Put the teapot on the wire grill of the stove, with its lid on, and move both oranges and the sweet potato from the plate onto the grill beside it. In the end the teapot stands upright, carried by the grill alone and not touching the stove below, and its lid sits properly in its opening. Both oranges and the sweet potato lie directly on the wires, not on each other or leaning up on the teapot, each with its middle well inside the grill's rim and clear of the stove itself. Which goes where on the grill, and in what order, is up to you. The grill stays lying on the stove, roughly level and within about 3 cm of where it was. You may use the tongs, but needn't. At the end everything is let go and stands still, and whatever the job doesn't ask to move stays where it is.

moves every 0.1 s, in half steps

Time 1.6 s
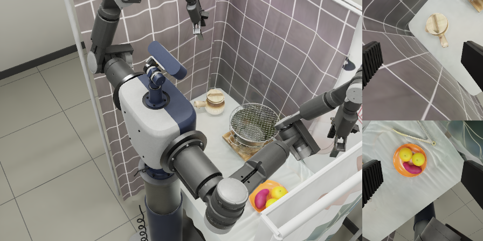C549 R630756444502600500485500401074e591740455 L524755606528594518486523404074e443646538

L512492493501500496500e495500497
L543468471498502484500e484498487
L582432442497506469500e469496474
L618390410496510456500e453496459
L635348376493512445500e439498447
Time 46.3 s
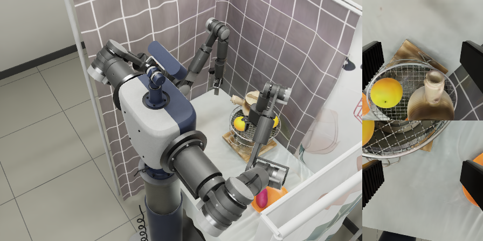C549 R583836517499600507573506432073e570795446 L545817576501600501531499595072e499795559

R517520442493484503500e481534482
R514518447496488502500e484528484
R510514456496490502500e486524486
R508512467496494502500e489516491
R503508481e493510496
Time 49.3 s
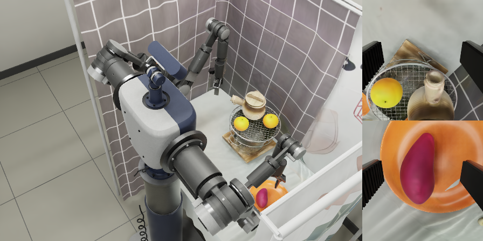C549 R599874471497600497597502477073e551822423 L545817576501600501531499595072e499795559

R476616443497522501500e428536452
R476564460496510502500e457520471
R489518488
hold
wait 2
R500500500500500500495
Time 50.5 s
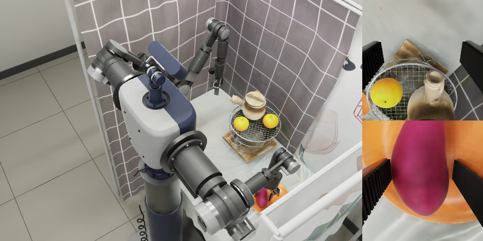C549 R596886465496600495595502470059e543826417 L545817576501600501531499595072e499795559

R500500500500500500492
R500500500500500500492
R500500500500500500492
R500500500500500500492
R500500500500500500492
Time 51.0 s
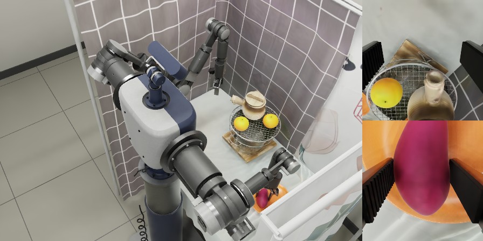C549 R596886465496600495595502470052e543826417 L545817576501600501531499595072e499795559

R500500500500500500495
R500500500500500500495
R500494500500500500506
R500488500
R502478501e528502483
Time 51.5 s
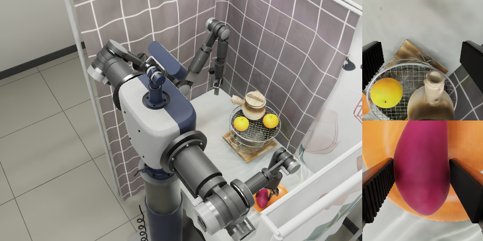C549 R595885465495600495595503470052e543826417 L545817576501600501531499595072e499795559

R502472501e537502477
R509478497
R507490500
R503496502
hold
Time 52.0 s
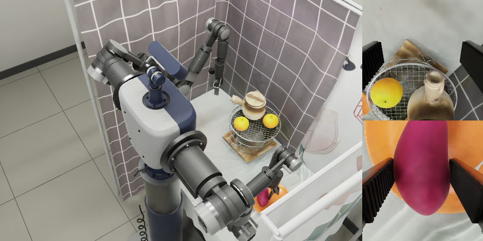C549 R596882464496600495595503470052e548825415 L545817576501600501531499595072e499795559

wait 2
R503492509502504501500e506498506
R503468536504512501500e520488521
R504438565506520499500e538474540
R506410588507524500500e552460559
R505388597507528500500e560446569
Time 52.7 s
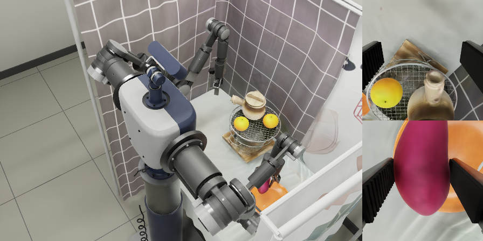C549 R596868478495600499588505453052e555820423 L545817576501600501531499595072e499795559

R504378594506530499500e563436571
R502378583504526498500e558432568
R501388568502524497500e549436559
R500410550501520496500e537446546
R499442531499510497500e522464529
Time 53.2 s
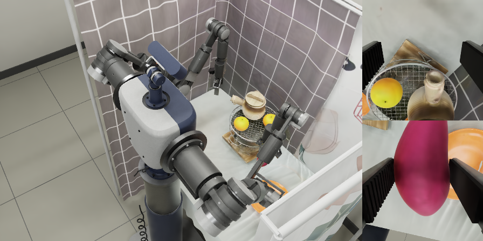C549 R595842494496600502575504434052e567806437 L545817576501600501531499595072e499795559

R501474513e509484511
R502494504
hold
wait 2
R499500504503502499500e500500500
R502500516503510499500e499496504
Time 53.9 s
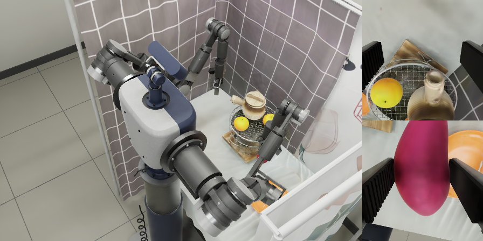C549 R595840496496600502574504433052e568804438 L545817576501600501531499595072e499795559

R502500530501518498500e501488513
R502498544503522499500e502480518
R503498557503528499500e502476523
R502498566504534498500e502472526
R498496571506536499500e501470527
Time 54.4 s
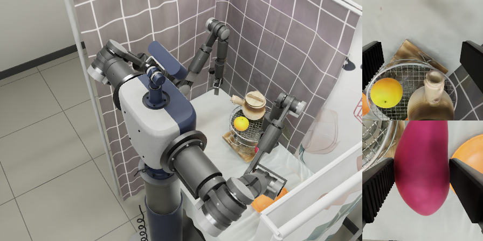C549 R596841510499600506552506415052e569799443 L545817576501600501531499595072e499795559

R497496570506538499500e501468527
R496496572506538499500e501466527
R493496568504536501500e499466526
R492496562504534501500e498468525
R492496555504530501500e498474521
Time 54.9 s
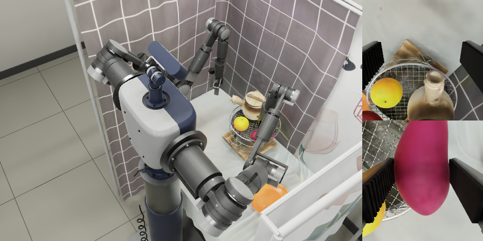C549 R595840527502599511518510402052e569791450 L545817576501600501531499595072e499795559

R492498545504526501500e499478516
R495498533504518501500e498486511
R497498519503510499500e498492506
R498498506e499496502
hold
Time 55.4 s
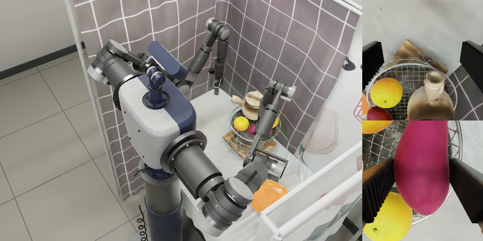C549 R594840533503599513506512401052e568788452 L545817576501600501531499595072e499795559

hold
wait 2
R500510500
R500522500
R498516499
R497512498e529496486
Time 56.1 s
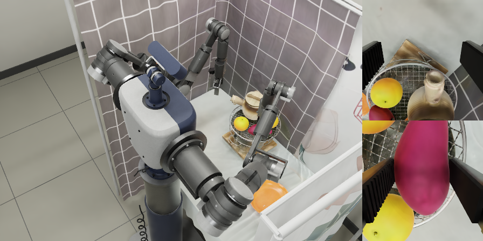C549 R593842534503599513506513401052e569789451 L545817576501600501531499595072e499795559

R498514499e536496483
R512512493
R504508498
R502504501500500500524
R500502500500500500524e512496496
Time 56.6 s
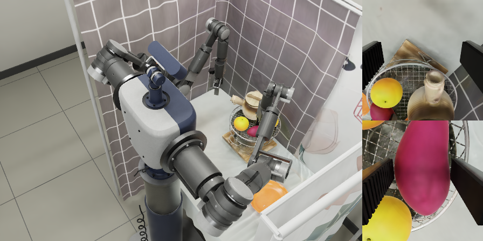C549 R594844534503599513507513401056e572789449 L545817576501600501531499595072e499795559

R500502500500500500518e511496495
R504500498498500499505
hold
hold
hold
